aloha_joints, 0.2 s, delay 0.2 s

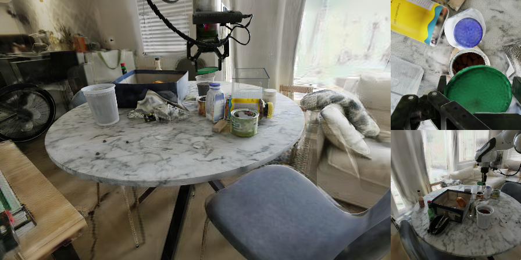R joints -1 41 -27 -81 20 117 -76, 674 -259 172, 0 0 -100, -70 71 0, 82. Camera 84 -662 289, 70 57 -44, 61 -79 -5
[-0.019, 0.709, -0.471, -1.406, 0.342, 2.040, -1.334, 0.93]

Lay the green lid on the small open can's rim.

[-0.027, 0.778, -0.448, -1.422, 0.374, 2.122, -1.344, 0.48]
